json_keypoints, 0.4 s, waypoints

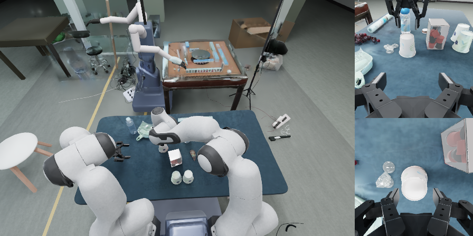R 516 148 126, -1 0 -100, -100 -8 1, 56. L 428 376 132, 26 -84 -47, -96 -29 0, 85. Camera -67 17 1117, 63 2 -78, 1 -100 -2
{"right": {"points": [517.2, 148.0, 245.5, 554.4, 151.4, 125.2, 478.2, 145.4, 125.8]}, "left": {"points": [397.7, 477.3, 188.0, 378.3, 360.7, 131.6, 478.5, 391.2, 131.5]}}

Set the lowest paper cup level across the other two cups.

{"right": {"points": [519.6, 152.9, 177.7, 557.2, 156.6, 57.6, 480.9, 150.5, 57.9]}, "left": {"points": [397.7, 477.2, 188.1, 378.2, 360.6, 131.7, 478.4, 391.0, 131.6]}}
